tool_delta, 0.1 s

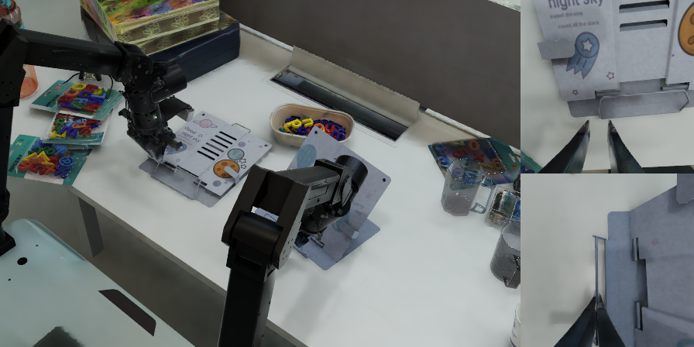R 64 1008 874, -34 86 38, 75 1 66, 2. L -215 1003 1086, 7 100 6, 74 -1 -67, 20. Camera 1054, 0 70 72, 100 -1 0

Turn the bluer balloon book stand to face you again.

R504495498505505495520 L500500500500500500500
